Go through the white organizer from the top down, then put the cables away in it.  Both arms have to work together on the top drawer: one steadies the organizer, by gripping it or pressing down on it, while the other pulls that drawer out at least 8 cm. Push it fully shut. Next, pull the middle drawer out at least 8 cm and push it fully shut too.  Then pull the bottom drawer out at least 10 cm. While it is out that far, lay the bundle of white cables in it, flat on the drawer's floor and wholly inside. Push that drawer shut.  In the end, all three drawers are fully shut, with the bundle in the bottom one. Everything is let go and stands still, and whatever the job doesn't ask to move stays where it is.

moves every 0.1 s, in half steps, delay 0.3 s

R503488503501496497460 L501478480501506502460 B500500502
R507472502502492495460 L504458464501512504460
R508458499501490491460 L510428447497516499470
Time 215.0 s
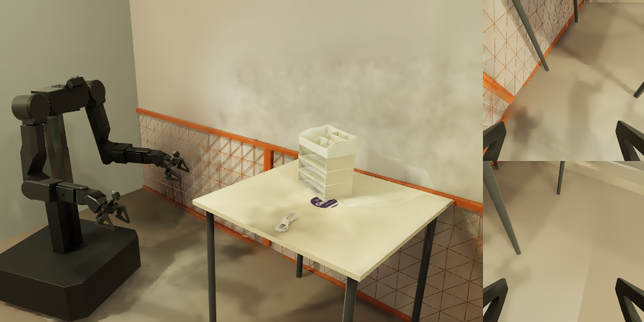C520 R372725653573556462463485408093e261697690 L423720785582555481467516407093e316697829

R504468492498494494470 L512438459496512495490
R504470494500494496486 L508444465499512496500
R506468498502490495500 L502452459501514502500
R506456493499490492500 L507434450499516498500
R505468490500496494500 L513440465498512494500
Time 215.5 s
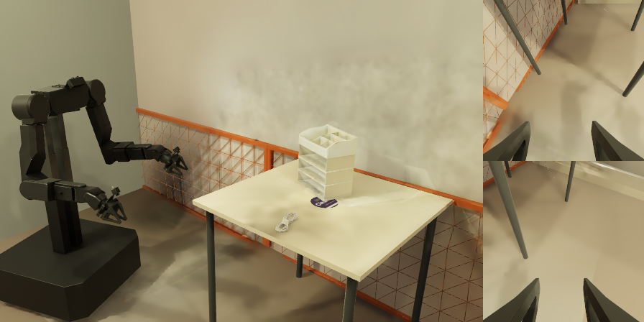C520 R374719656578554469470488405035e260696688 L424711776578557474459514410055e320697827

R506468493500494494500 L509446467499512498500
R508466499502490493500 L502450461501514502500
R508454493501490491500 L508432452499516498500
R507464489500496494500 L508444465499510496500
R510462492500496494500 L506450466499510498500
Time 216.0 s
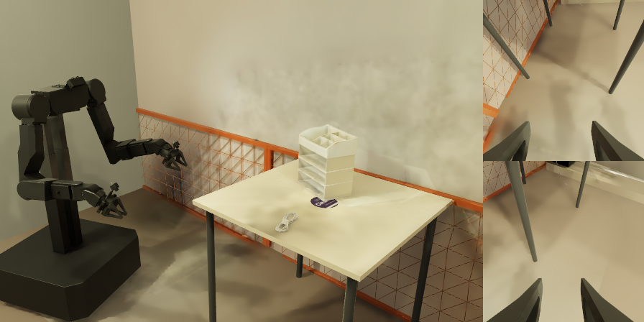C520 R375712657584550478479492403035e259695684 L425699765572559464448513416055e328695825

R512458498499492492500 L501452457501514502500
R512450493498490490500 L505436445498518501500
R508462488499494492500 L508444459497512497500
R509462490500494494500 L504450458497512499500
R511460496502492493500 L495454453499514503500
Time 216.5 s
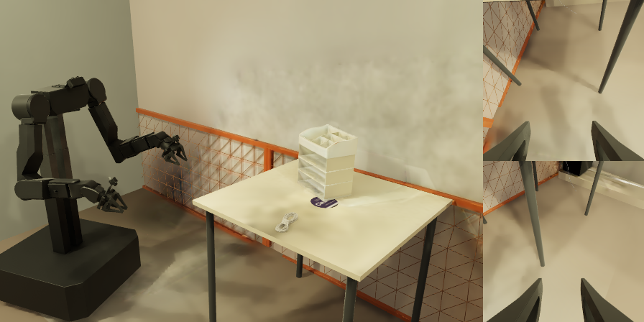C520 R376706658587547485486494401035e258694681 L426688757568560458440512421055e336692821

R512450493500490489500 L501438440498516501500
R512460491499494492500 L504450454497512499500
R509464490498496494500 L504458458498512501500
R509460496500492494500 L498462454500514506500
R511450496501490491500 L502448444500516504500
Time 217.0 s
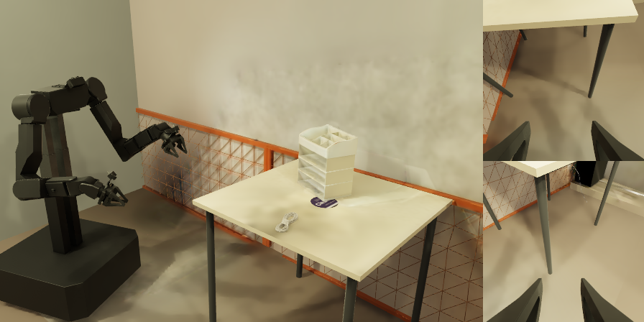C520 R377699659590543492493496400035e259692677 L427673747564559450433511427055e346687815

R509460490499494492500 L505454456498512501500
R510462492499494492500 L504464460501512502500
R509462496502492493500 L500468455502514506500
R512452491501490491500 L502450442500516504500
R509462490499494492500 L502454454496512501500e543462488
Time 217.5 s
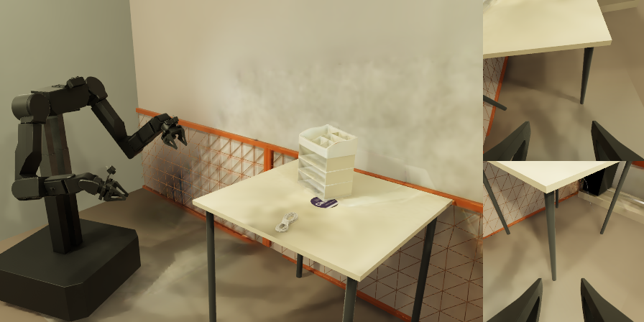C520 R378693660592540500501498400035e260690674 L427663739557561444425509434055e355681809

R508466488498496494500 L502464459499512503500e541462495
R507466497500492494500 L505468462505514502500
R511452496501490491500 L516454462503512503500
R510464492500494494500 L510458471501508502500
R510468492500494496500 L503466463501512504500e537456490
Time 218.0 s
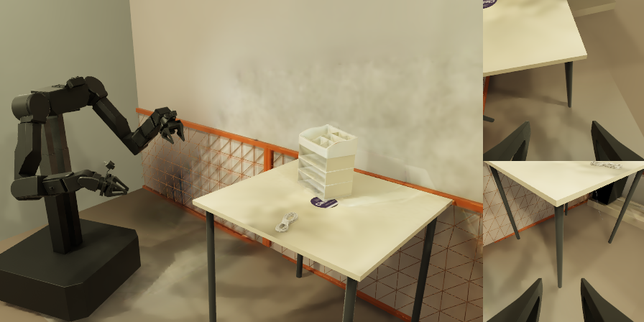C520 R380686661593535508509499400035e261688670 L426653727547562437418506443055e364673804

R509466496502492495500 L496468450502516506500e540446492
R512458491501492491500 L510454453505514502500
R509470490500494494500 L515460477503508501500
R509476490501496497500 L511470472503508503500
R509472495502492495500 L501470457502512506500e532442488
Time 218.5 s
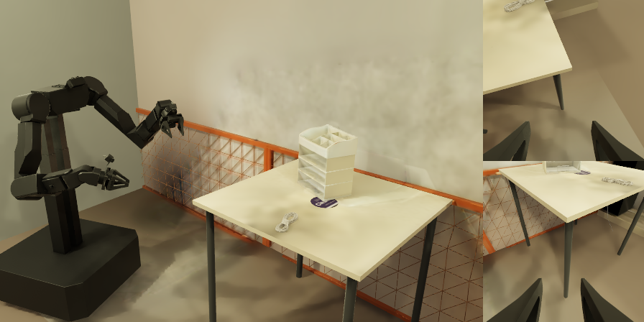C520 R381677663594529517518499402035e263686666 L427639717539562432412504453055e373661800

R511464494502490493500 L503456445500514504500e537426484
R508474488 L509458467504510499500
R508480488501498497500 L511476479503506503500
R509482495501496497500 L506490476502506506500
R508482493501496497500 L500488470502508506500e518454496
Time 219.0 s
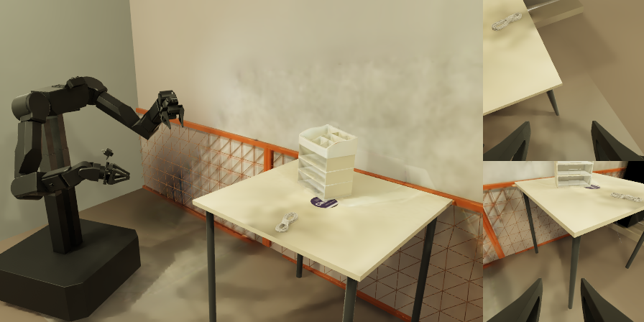C520 R382670663594524524525499403035e265683663 L428627708532562429408503461055e380647796

R508482493501496497500 L498478473501508502500e520450501
R506488493 L508484488505504496500
R506492493500498500500 L518496504
R507492495 L513502501503500503500
R508492493499498498500 L510496498e511468513
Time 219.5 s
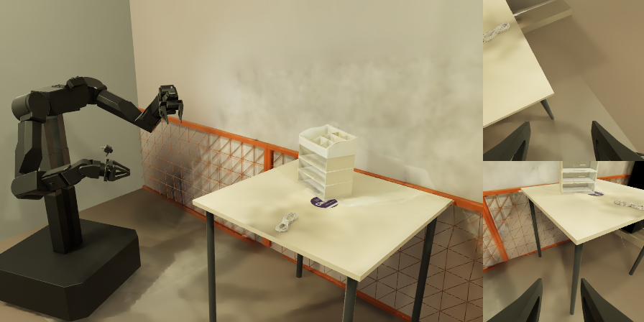C520 R383666663594522528529500404035e267682661 L428622702526563427405502468055e384637794

R506490493 L507490495501502502500e513462512
R505492492502500499500 L513494501
R505492492 L515502507
R505494492 L512508508
R505496492 L509506507e504490511
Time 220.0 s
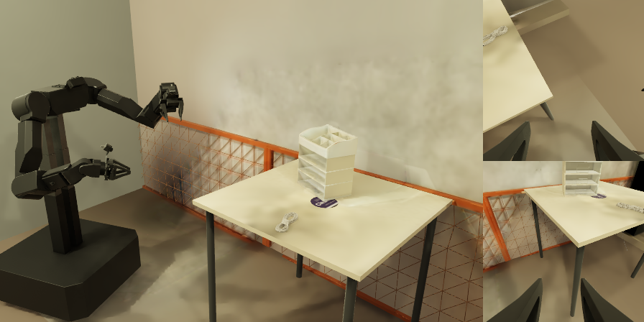C520 R383665664593521530531499405035e268681660 L428620699524563426405500470055e385632794

R504498492 L508506505e504490511
R504498492 L512504510
R504498494 L513504512
R503500497 L510504509
L504502505
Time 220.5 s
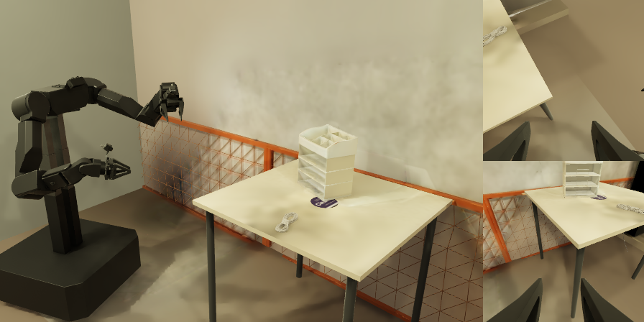C520 R384664663593520530530500405035e268681660 L428620699524564427405500469055e386630795

hold
hold
hold
hold
hold
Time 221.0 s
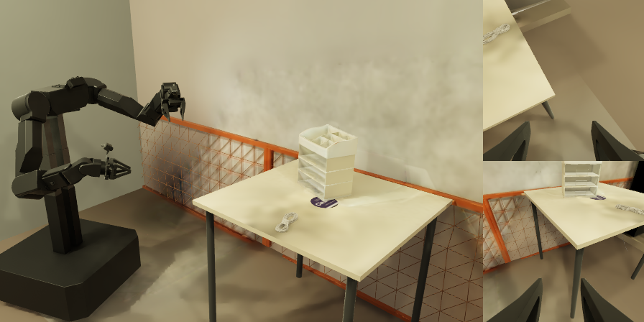C520 R384664663593520530530500405035e269681660 L429621700524564427405500469055e386630795

B504502501
B509504501
B514506501
B517508501
B519509502
B519509501
B519509501
B519509501
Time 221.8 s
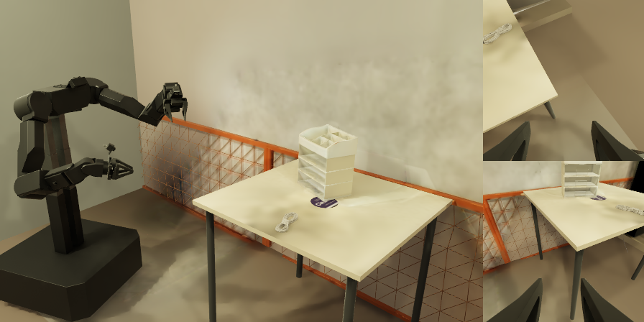C520 R388664663593520530531500405035e272681660 L433621701524564427405500468055e389630796

B519509501
B519509502
B519508502
B519508501
B519508501
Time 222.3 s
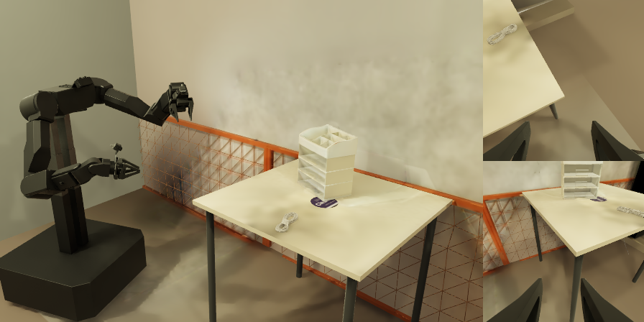C520 R395664664593520530531500405035e279681660 L439621701525564427405500468055e396630796

B519509501
B520509501
B520509502
B520509502
B519509501
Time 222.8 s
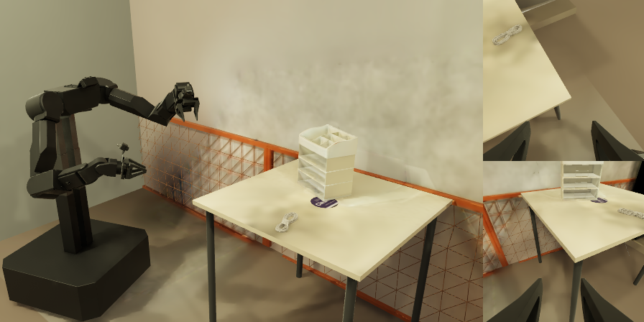C520 R401664664593520530531500405035e285681660 L446621702525564428405500468055e402630797

B519509501
B519509501
B519509501
B519509501
B519509501
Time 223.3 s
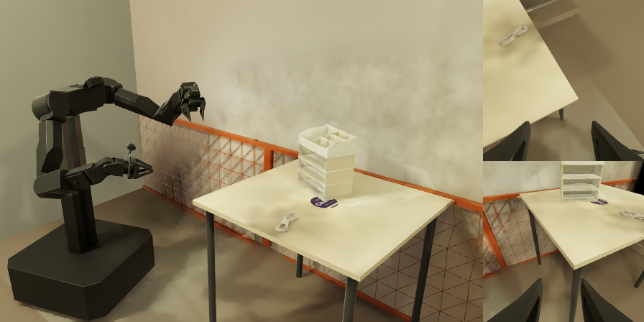C520 R408664665593520531531500405035e292681661 L452621703525564428405500468055e408630798

B519509502
B519508501
B519508501
B519508501
B519509501
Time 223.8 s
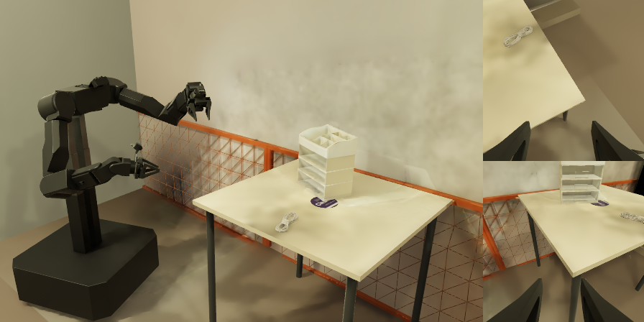C520 R415664666593520531532500405035e299681661 L460621704525564428406500467055e415630798

B519509502
B520509502
B520509502
B520509501
B519509501
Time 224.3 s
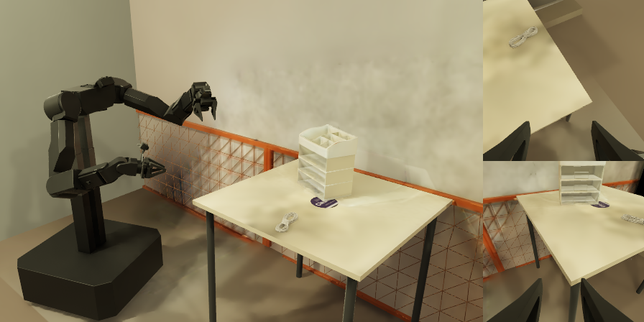C520 R421664667593520531532500405035e305681661 L465621705525564428406500467055e421630799

B519509501
B519509501
B519509501
B519509501
B519509501
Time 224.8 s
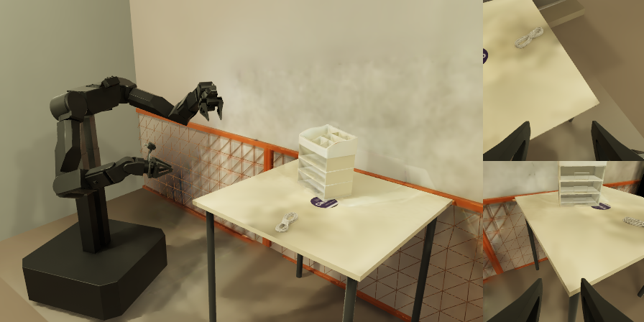C520 R428664667593520531532500405035e312681662 L472621706526564428406500467055e427630800

B519509501
B519508502
B519508502
B519508501
B519509501
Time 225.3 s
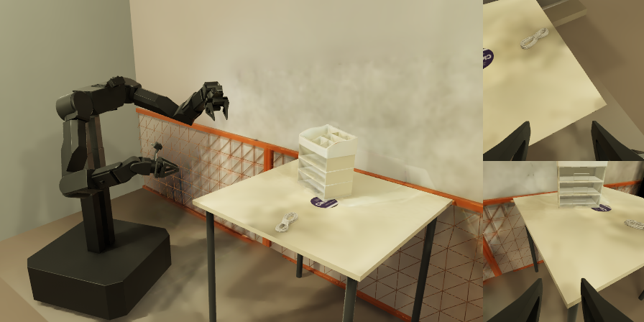C520 R435664668593520532533500405035e319681662 L479621707526564428406500466055e434630801

B520509501
B520509501
B520509501
B520509501
B519509501
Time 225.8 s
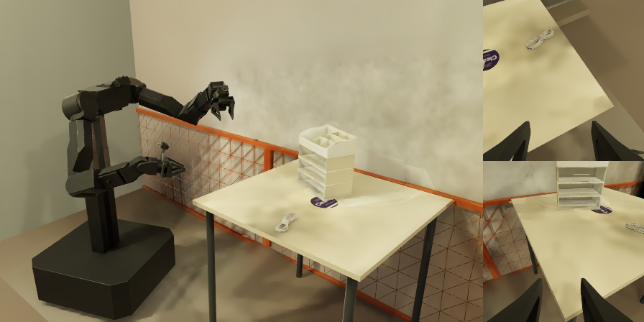C520 R441664669593520532533500406035e325681663 L485621707526564428406500466055e440630801

B519509502
B519509502
B519509502
B519509501
B519509501
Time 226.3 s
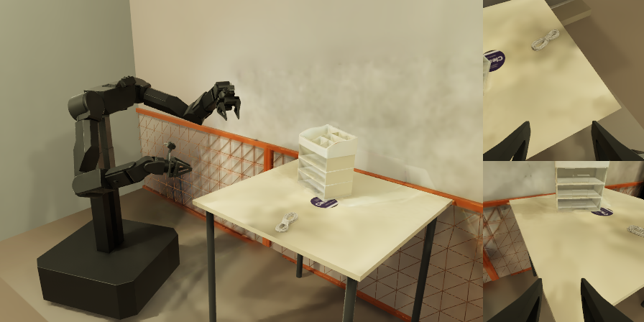C520 R448664670592520532533500406035e332681663 L492621708526564428406500466055e446630802

B519508501
B519508501
B519508501
B519509501
B519509501
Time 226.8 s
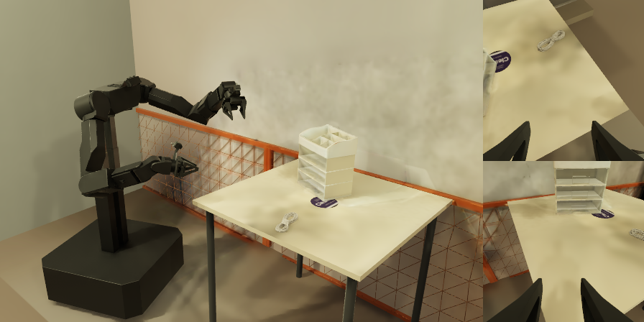C520 R454664670592520533533500406035e339681664 L498621709526564428406500466055e452630803

B519509502
B520509502
B520509501
B520509501
B519509501
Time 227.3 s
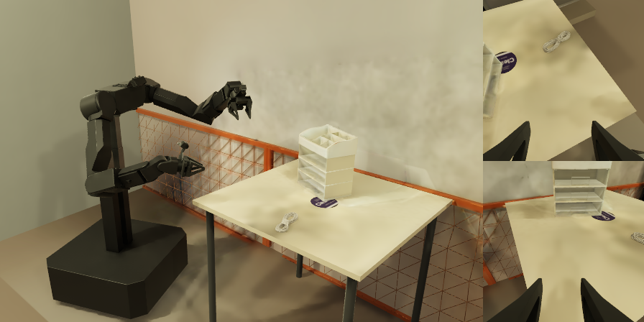C520 R461664671592520533534500406035e345681664 L505621710527564428406500465055e458630804

B519509501
B519509501
B519508502
B519508502
B519508501
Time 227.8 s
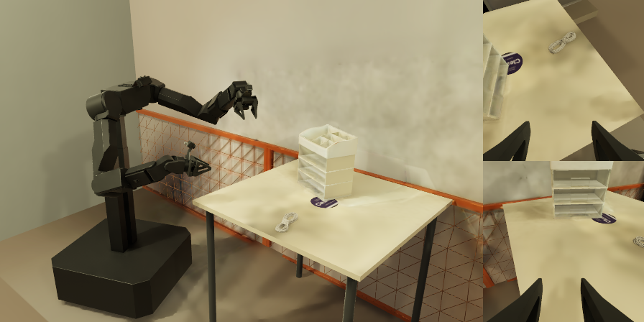C520 R468664672592520533534500406035e352681665 L511621711527564428406500465055e465630805

B519509501
B519509501
B519509501
B519509501
B519509501
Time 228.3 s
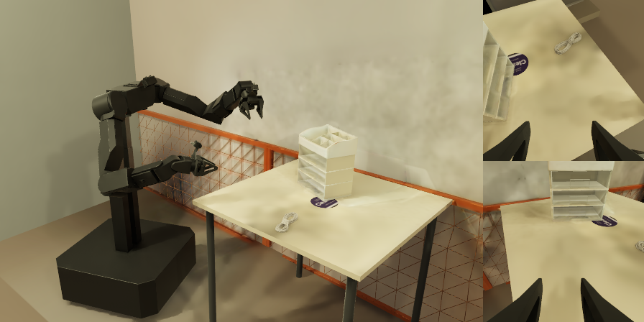C520 R474664673592520533534500406035e359681665 L518621712527564428406500465055e471630805

B520509502
B520509502
B520509501
B520509501
B519509501
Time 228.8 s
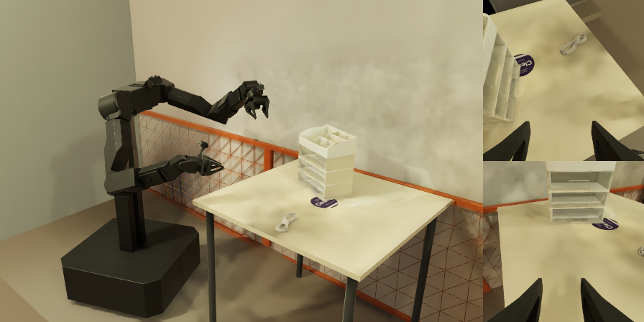C520 R481664674592520534534500406035e365681666 L524621713527564428406500465055e477630806

B519509501
B519508501
B519508502
B519508501
B519509501
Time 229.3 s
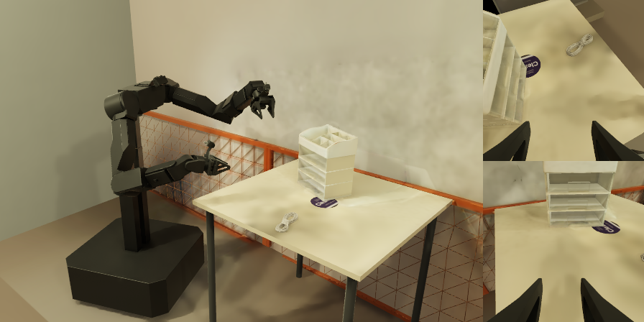C520 R488664675592520534535500406035e372681666 L531621714527564428407500464055e484630807

B519509501
B519509501
B519509501
B519509502
B519509502
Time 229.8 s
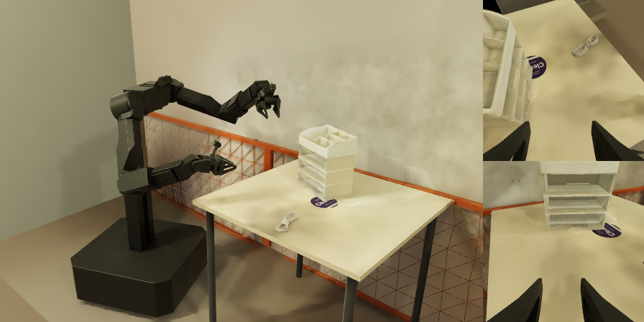C520 R494664675592520534535500406035e379681667 L537621715528564429407500464055e490630808

B519509501
B520509501
B520508501
B520508501
B519508501
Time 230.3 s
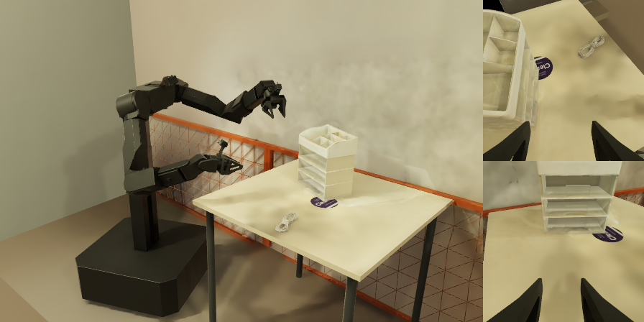C520 R501664676592520534535500406035e385681667 L544621716528564429407500464055e496630809

B519509502
B519509502
B519509501
B519509501
B519509501
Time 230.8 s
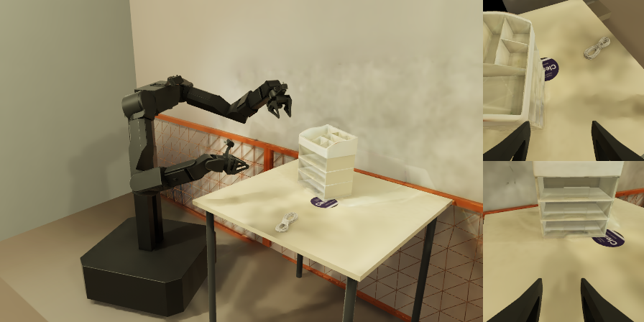C520 R508664677592520535535500406035e392681668 L550621717528564429407500464055e502630810

B519509501
B519509502
B519509502
B520509501
B520509501
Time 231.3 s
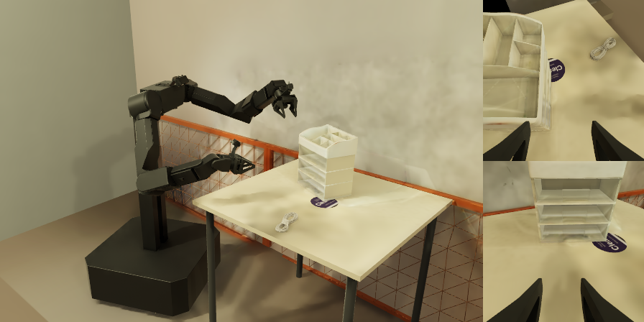C520 R514664678591520535536500407035e399681669 L557621718528564429407500463055e509630811

B520508501
B519508501
B519508501
B519509501
B519509501
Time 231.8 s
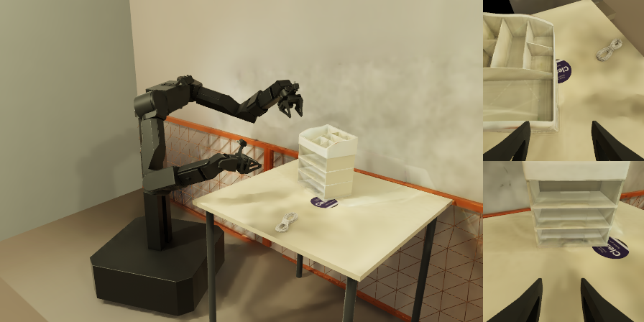C520 R521664679591520535536500407035e405681669 L564621719528564429407500463055e515630812

B519509502
B519509502
B519509501
B519509501
B519509501
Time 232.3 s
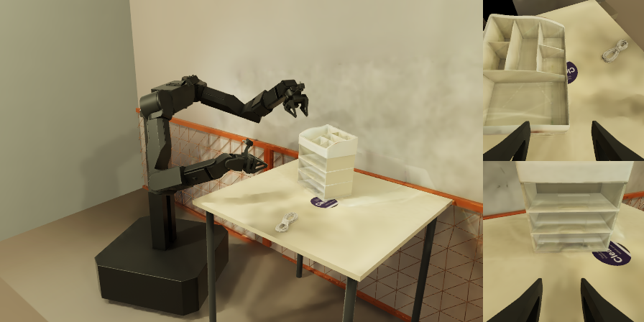C520 R527664680591520535536500407035e412681670 L570621720529564429407500463055e521630813

B520509501
B520508501
B520508501
B519508502
B519509502
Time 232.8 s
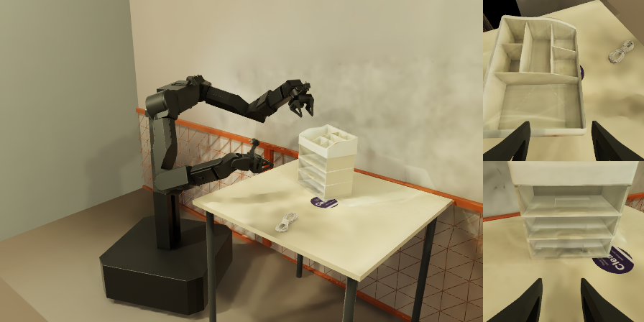C520 R534664681591520536536500407035e419681671 L576621722529564429407500463055e527630814

B519509501
B519509501
B519509501
B519509501
B519509502
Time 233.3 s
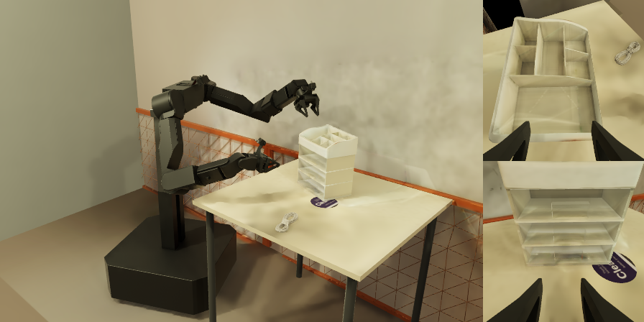C520 R541664682591520536537500407035e425681671 L583621723529564429407500462055e534630815

B519509501
B520509501
B520509501
B520508501
B519508502
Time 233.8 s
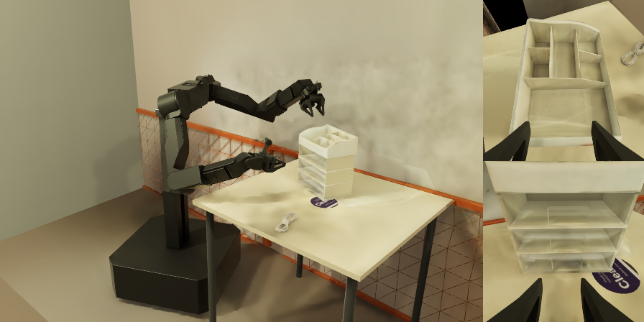C520 R547664683591520536537500407035e432681672 L589621724529564429408500462055e540630816

B519508502
B519509501
B519509501
B519509501
B519509501
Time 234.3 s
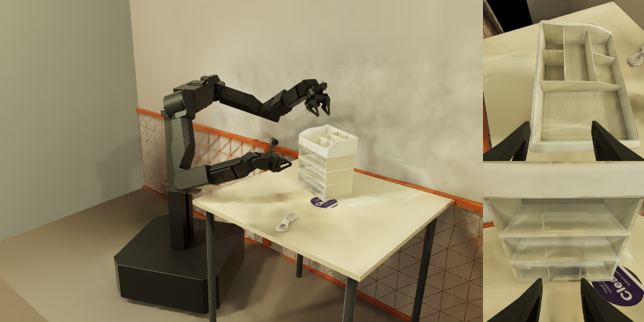C520 R554664684591520536537500407035e439681673 L596621725529564429408500462055e546630817

B515507501
B510505501
B506503501
hold
hold
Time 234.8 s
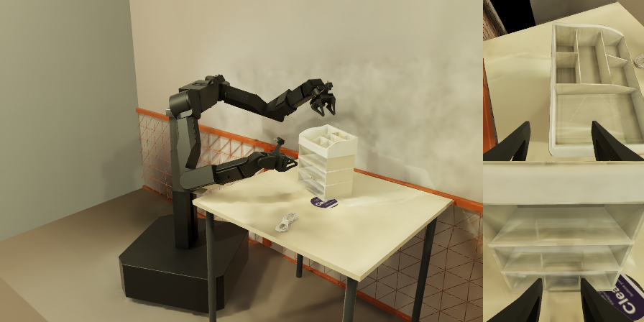C520 R560664686591520537538500407035e444681674 L602621726530564429408500461055e551630818

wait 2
R526502511500498500500 L507528490500500500492
R550506521500496500500 L515552481500498500492
R547504520 L515556485503498503488
R539504520 L508564479504500505485
R534508515 L507554475503500503486
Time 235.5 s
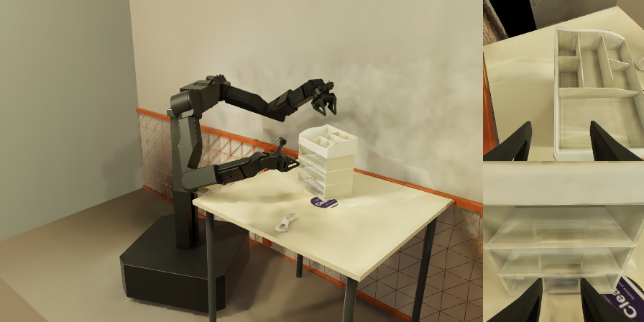C520 R565664687590521537538499408035e449680674 L605623725531562428408501461045e552630817

R536504517 L507552475505498503494
R532498518 L503546474
R529502513 L502540477
R524502512 L503534480
R522502510 L501530483
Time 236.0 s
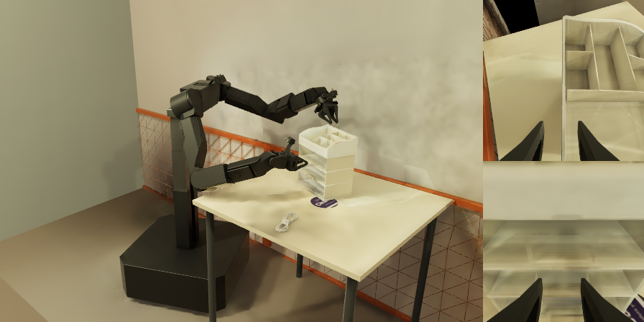C520 R573665690590521538539499408035e457680676 L607631721532563429409501460030e551632815

R519500509 L501526483
R514500506 L498520486
R508500506 L497514490502502501492
R506502505 L496510495501502502492
R504500505 L498510494501500502485
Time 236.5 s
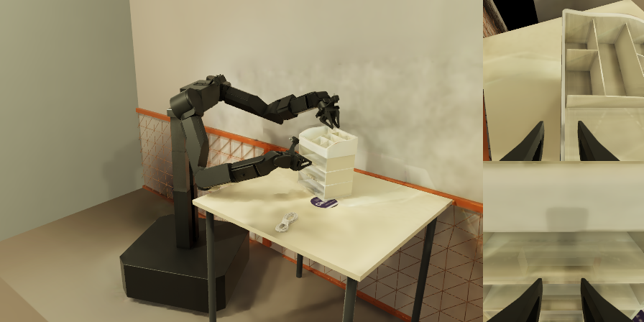C520 R576665692590521538539500408035e460680677 L608635719531564430409500460028e551632813

R504500505 L498510494501500502487
R504500505 L496508495501500502489
R503500503 L499508496501500502493
L500504500500500500495
L501506502
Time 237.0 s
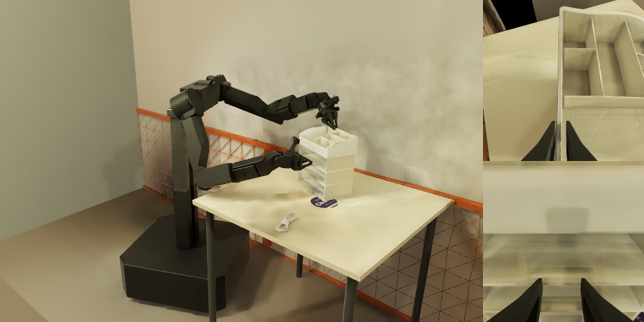C520 R576665692590521538539500408035e460680677 L608635718531564429408500460005e551632813

L501506502
L501506502
L501512502
L501518502
L501520502
L501520504
L501520504
L501520504
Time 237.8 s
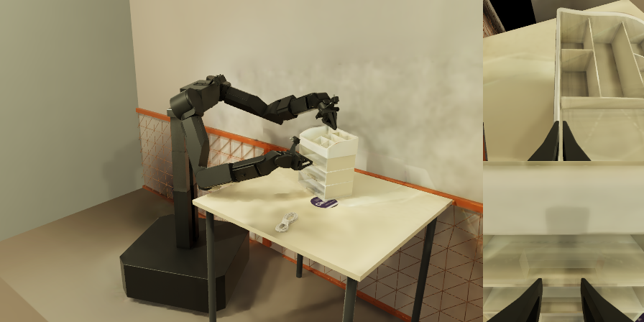C520 R576665692590521538539500408035e461679677 L608635718531563429408500461003e551632812

L501520504
L501520504
L501520504
L501520504
L501520504
R506500500 L501522504
R513500501 L501520504
R513498502 L501520504
R509500502 L501520504
R507502504 L501520504
R509504504 L499520504
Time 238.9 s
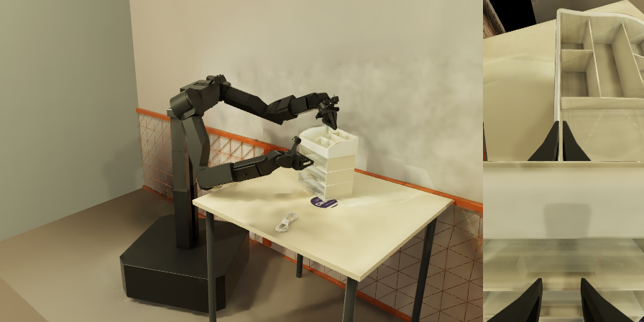C520 R578664692590521538539500408035e462679677 L608635718531563428408500461003e551632812

R510502505 L501520504
R509502504 L501520504
R510502505 L499520504
R510502505 L499520504
R500500500 L499520504
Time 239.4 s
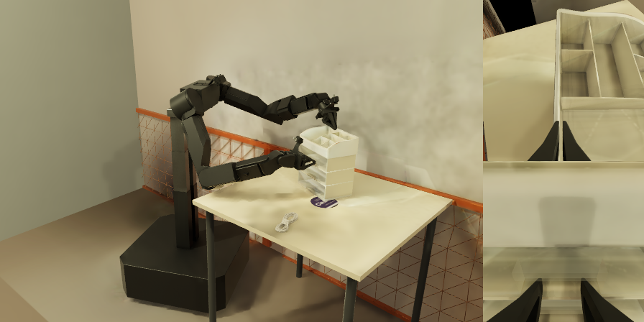C520 R580665693590521538539500408035e464679678 L608635718531562428408500460003e551632812

R500500500 L499520502
L497520503
L499520504
R500500500500500500517 L499520504
R501500502500502500517 L497520503
R500500506500500500528 L497518503
